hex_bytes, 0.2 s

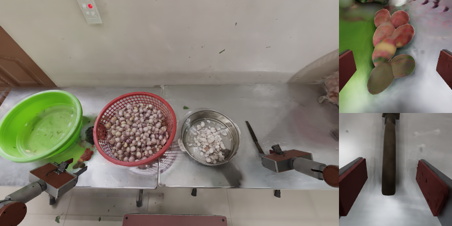R 439 761 233, -10 87 49, 98 0 20, 49. L -448 762 186, 28 72 63, 91 1 -42, 78. Camera 796, -2 85 52, 100 2 0

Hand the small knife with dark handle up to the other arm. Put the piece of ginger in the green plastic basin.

7DF8028378008008006EA7E880B8558047F47F9159
